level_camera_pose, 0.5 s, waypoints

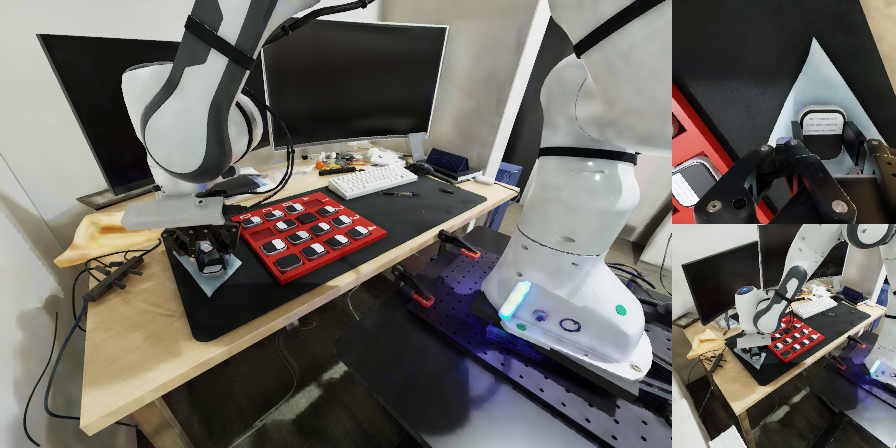R -247 347 415, 1 100 -1, -99 1 -12, 41. Camera 368, 0 52 86, 100 -1 0
R438587354501600499401501488041

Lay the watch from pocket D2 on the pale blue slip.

R437587354501600500401501487028
